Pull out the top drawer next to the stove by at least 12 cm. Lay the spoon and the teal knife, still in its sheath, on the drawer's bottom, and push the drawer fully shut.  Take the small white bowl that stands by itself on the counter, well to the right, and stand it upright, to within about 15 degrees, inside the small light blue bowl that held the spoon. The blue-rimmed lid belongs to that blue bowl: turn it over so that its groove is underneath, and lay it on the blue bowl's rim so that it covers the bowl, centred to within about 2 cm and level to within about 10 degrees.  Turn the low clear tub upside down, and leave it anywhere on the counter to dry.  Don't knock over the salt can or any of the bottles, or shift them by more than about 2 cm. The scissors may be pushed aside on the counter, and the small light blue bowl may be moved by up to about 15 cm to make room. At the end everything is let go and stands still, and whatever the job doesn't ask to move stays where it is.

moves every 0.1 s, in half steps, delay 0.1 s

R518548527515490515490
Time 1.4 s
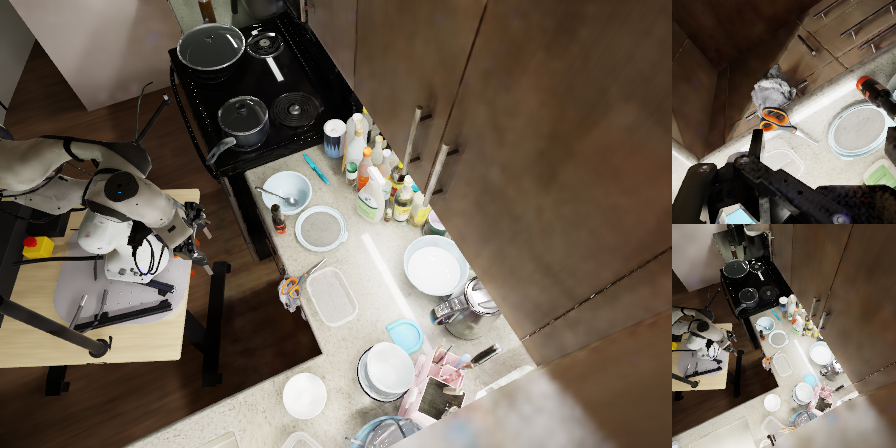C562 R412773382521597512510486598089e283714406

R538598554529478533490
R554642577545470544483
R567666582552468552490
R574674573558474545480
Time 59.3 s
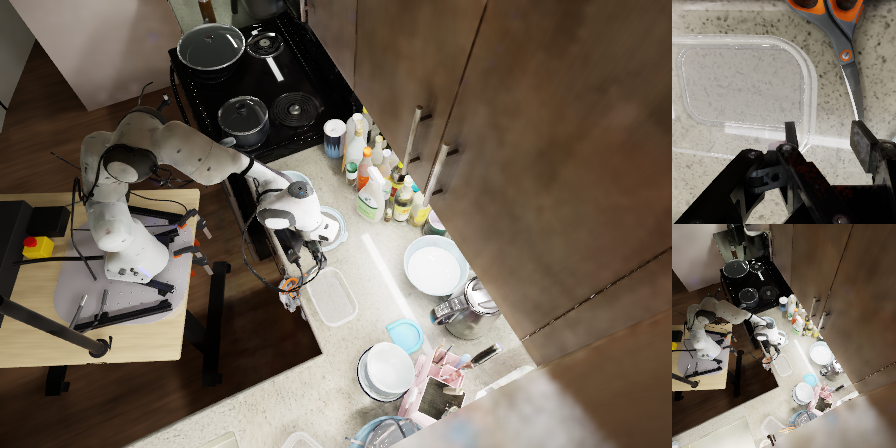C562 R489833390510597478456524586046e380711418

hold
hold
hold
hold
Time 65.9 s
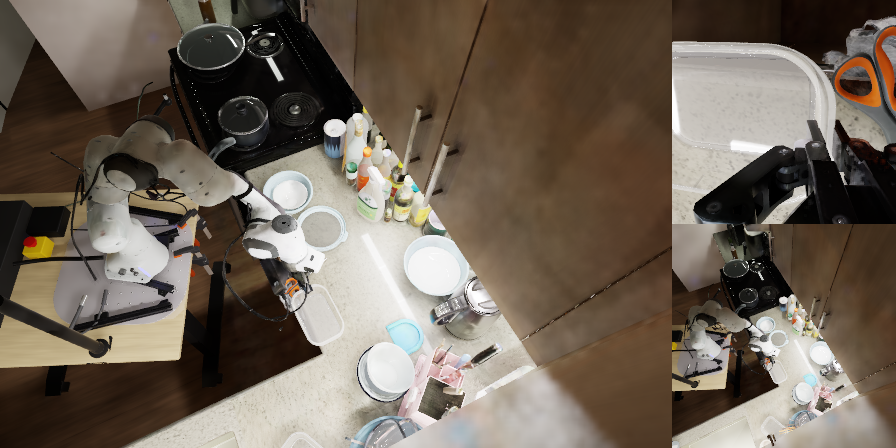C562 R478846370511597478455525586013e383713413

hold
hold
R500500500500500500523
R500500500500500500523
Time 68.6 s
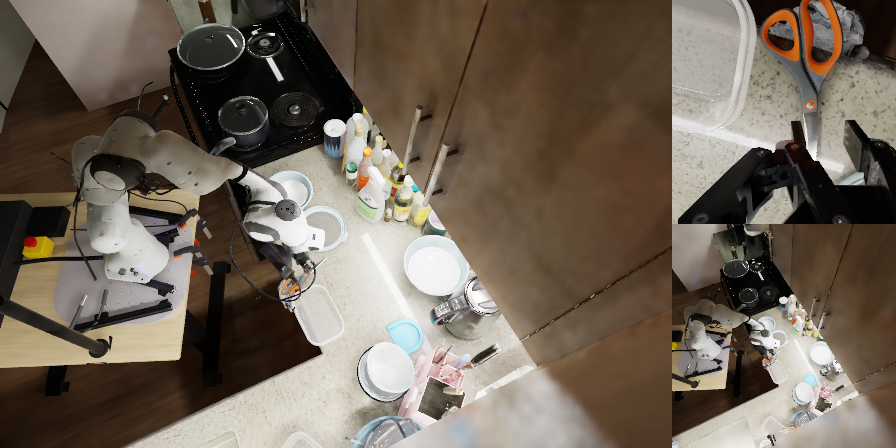C562 R476839390505600493434508575036e377708412

hold
hold
hold
hold
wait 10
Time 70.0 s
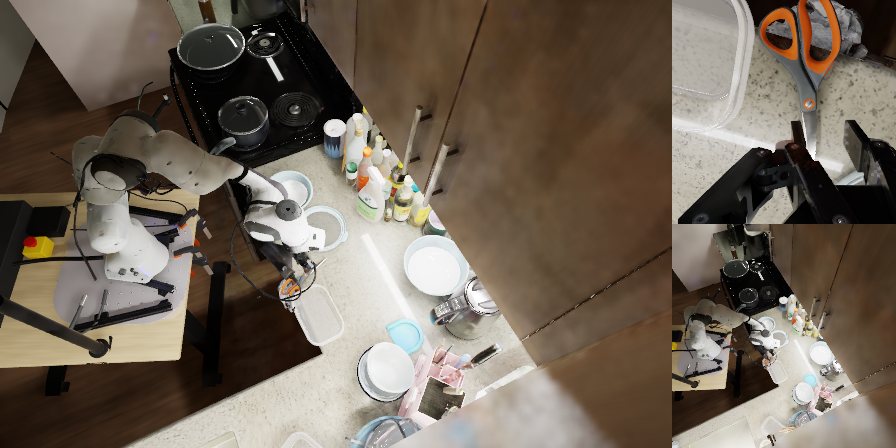C562 R476839390504600494434508575036e377708412

hold
R502528495
R501556491499498498500
R502582488
R502598484
R503584486
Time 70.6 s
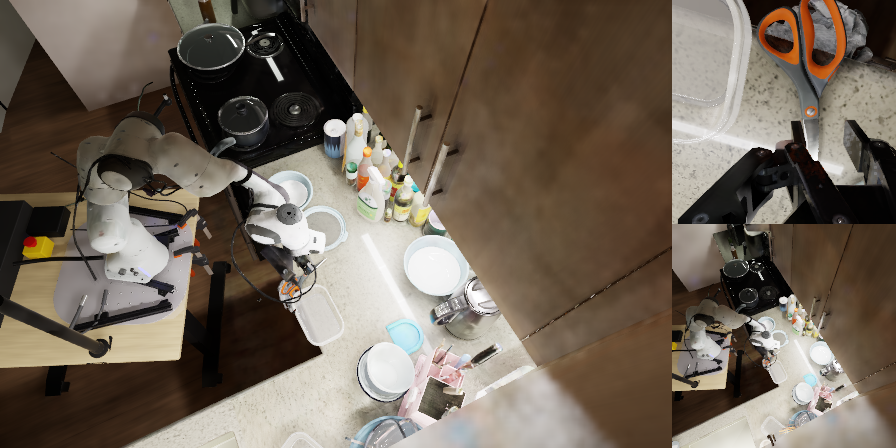C562 R476848389504600494434507574036e381711413

R504564490
R508538492
R509520496
R510508498501500493500
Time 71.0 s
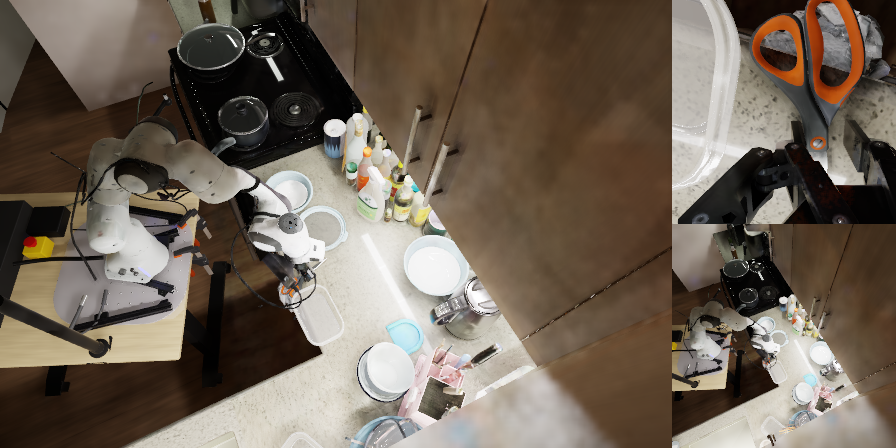C562 R475857388503600493434508574036e386715413

R508502499501500493500
R506500500500500496493
R504500498500500496493
R502500499501500497482
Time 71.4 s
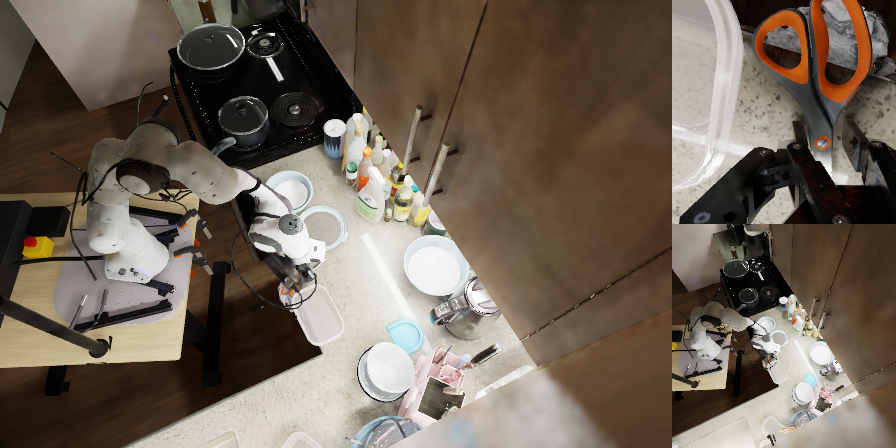C562 R476857388505600493434508574029e387716413

R502500499501500497487
R499500498501500497474
R497500499499498498476
R496500500500498500477
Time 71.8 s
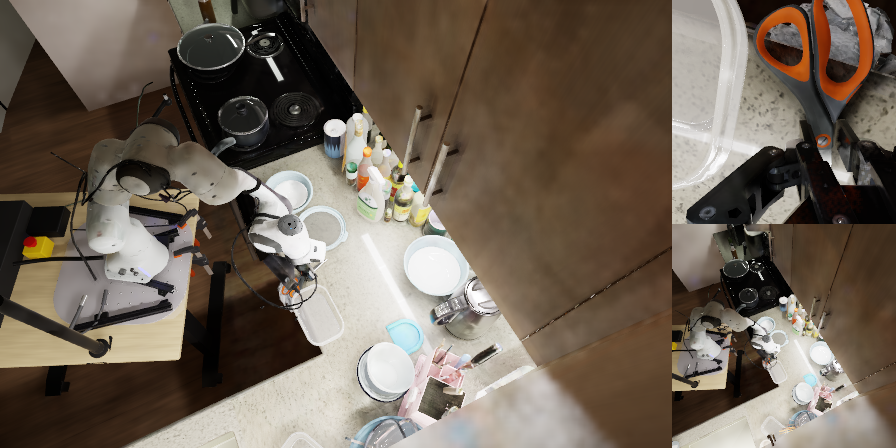C562 R477857387506600493434509574024e387716413

R494500502500500500477
R494500502
R494500502
R494500502
R494500502
R494500502
R494500502
R511496515
R528492530
R556492546
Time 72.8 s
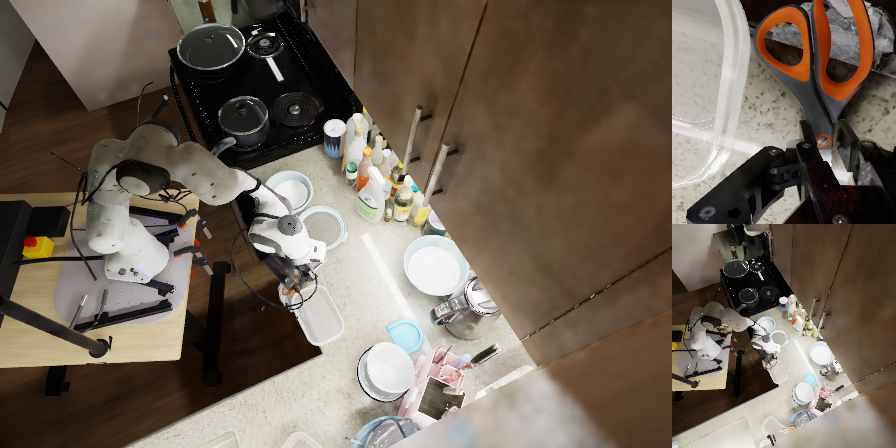C562 R477857388507600494433509574024e388716413

R582492556
R603494559
R613500557498504505490
R620504549498504505490
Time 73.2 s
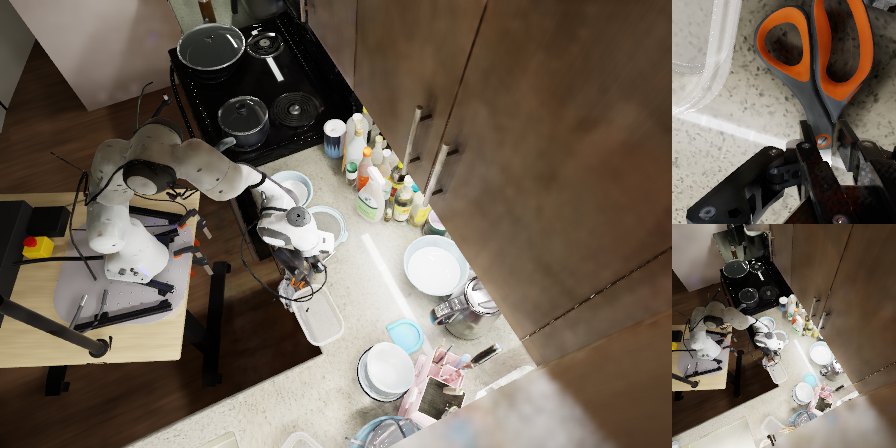C562 R488855397508600495432509573024e391720415

R624506543498506505490
R630508534497506503490
R632506529497506503490
R630506526497506503490
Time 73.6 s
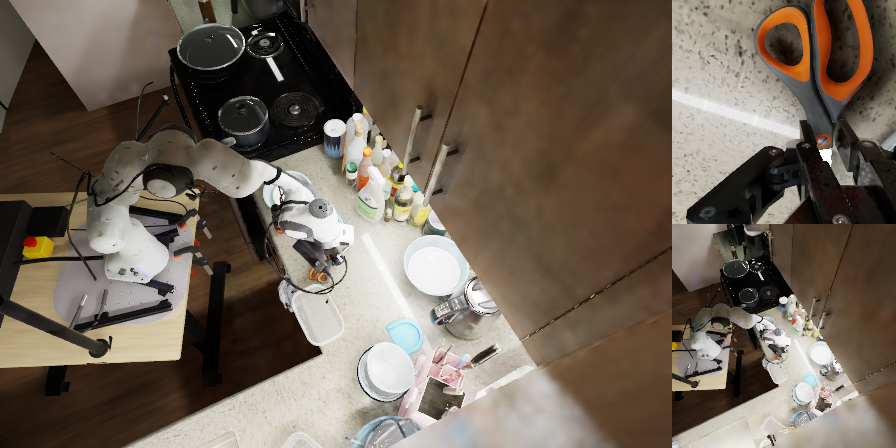C562 R504855403508600495432509572024e398729417

R627506524497506503490
R605508519497506503490
R584510514497506503490
R555508507497506503490
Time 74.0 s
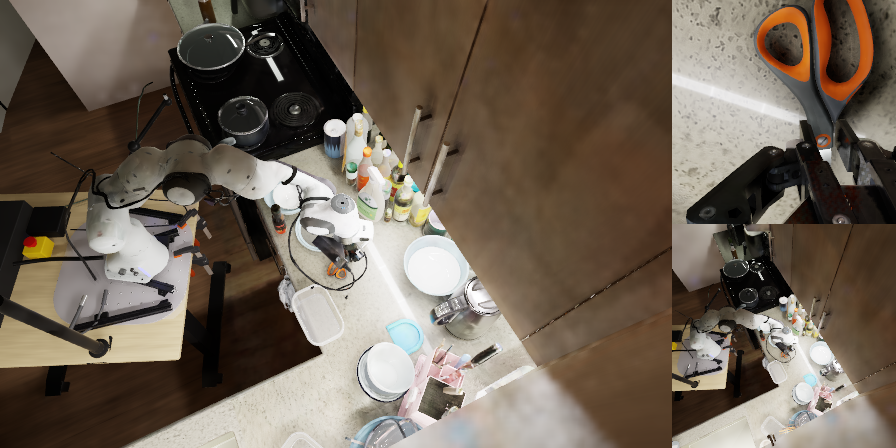C562 R518856406508600494432510572024e405739418

R535504505500506504490
R521498504500506504490
R512498503500506504490
R510498502497506503514
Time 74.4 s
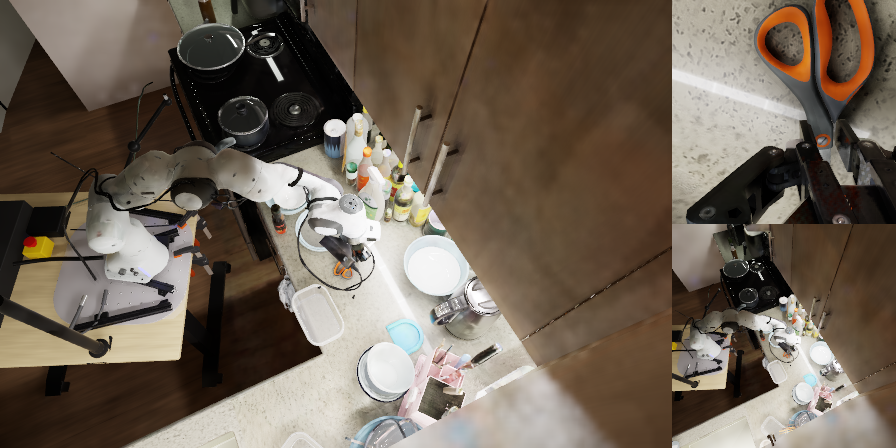C562 R522857406508600494432509572024e407743417

R506498504497506503513
R506498504497506503513
R504498500496504502505
hold
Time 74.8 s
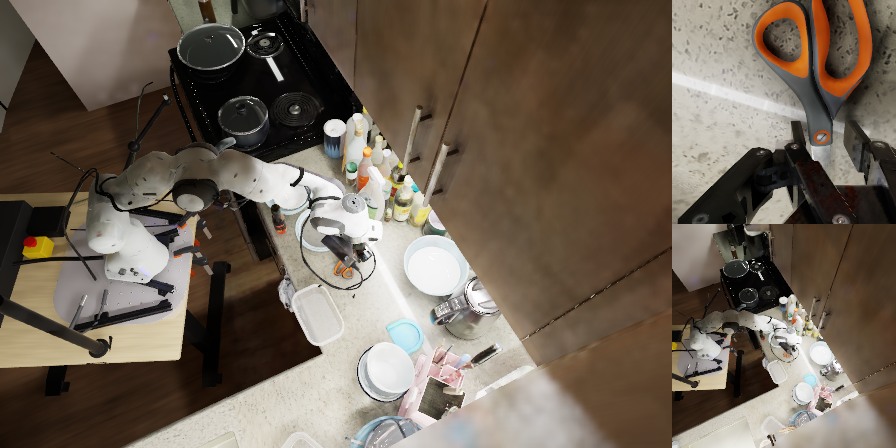C562 R523857407506600495434508574036e408745417

R500500496
R498500494
R496498495
R496498495
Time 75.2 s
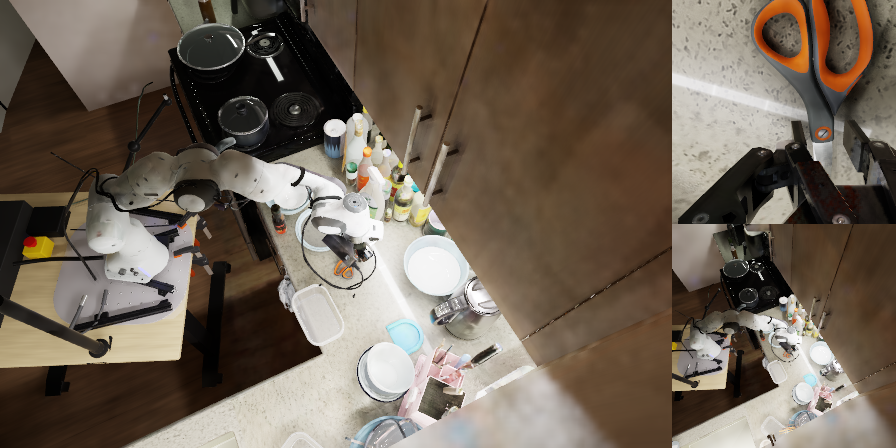C562 R523857407506600494434509575036e408745418

R497498497
R497498497
R497500497
R497500499
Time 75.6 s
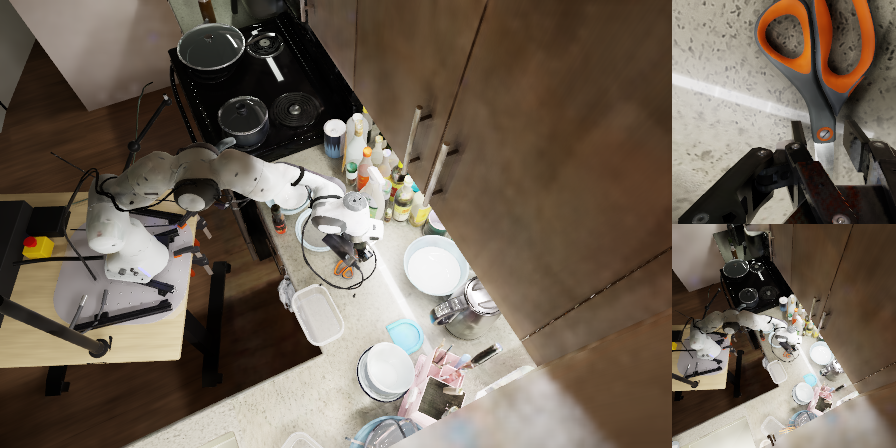C562 R523857406506600493434510574036e408745418

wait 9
R497468503
R495440504
R477422512503496501500
R457412520503492503500
R420426532504484505488
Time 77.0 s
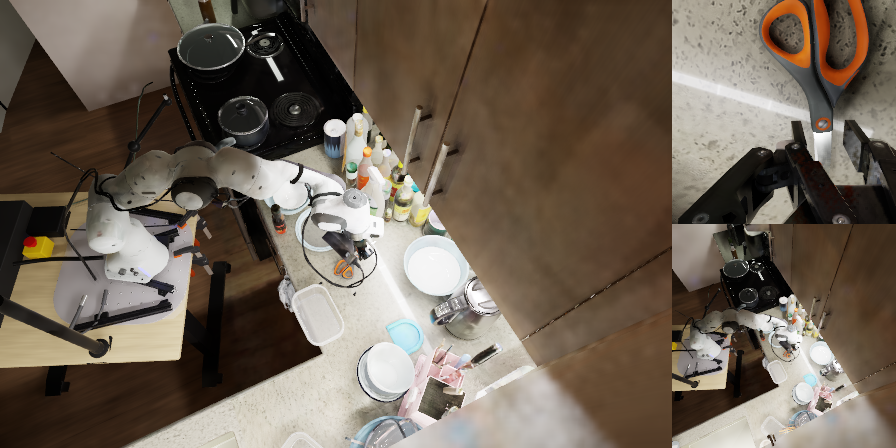C562 R522850407506600493433509574036e406740418

R390442542505476507488
R369456549508470508483
R360462550507468506492
R359462551509466505486
